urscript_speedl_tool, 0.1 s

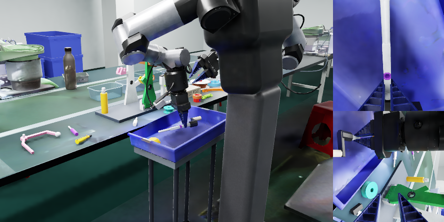R 118 315 1334, -66 53 -53, -56 -82 -11, 28. L 77 477 1190, 14 99 -5, -29 9 95, 10. Camera 473, 0 33 94, 100 -1 0

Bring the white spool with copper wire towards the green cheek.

speedl(in_tool([0.051, 0.001, 0.070, 0.11, 0.27, -0.77]), a=5) # right
rq_move(186) # right
speedl(in_tool([0.000, 0.000, 0.000, 0.00, 0.00, 0.00]), a=5) # left
rq_move(255) # left
